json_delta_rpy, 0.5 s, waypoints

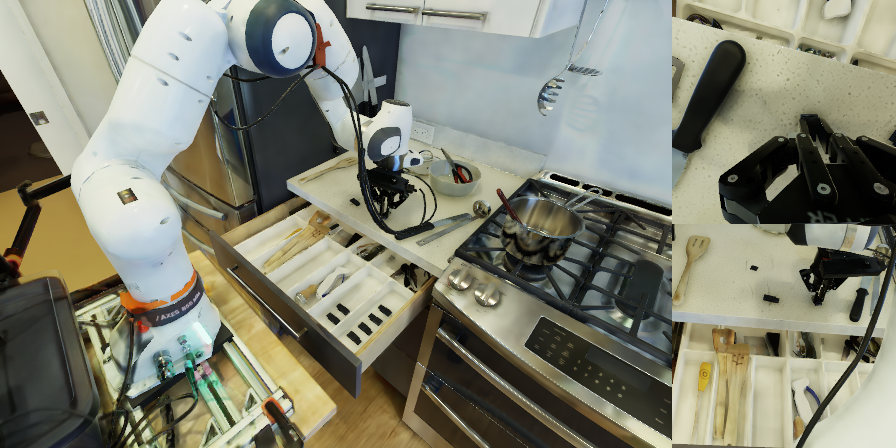R 637 -49 21, 0 1 -100, -21 98 1, 17. Camera -77 -525 638, 56 55 -62, 69 -72 -1

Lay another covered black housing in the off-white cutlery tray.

{"arm": {"position": {"x": 0.4, "y": -0.8, "z": 0.2}, "rotation": {"roll": -0.1, "pitch": -0.3, "yaw": 0.7}, "grip": 0.42}}
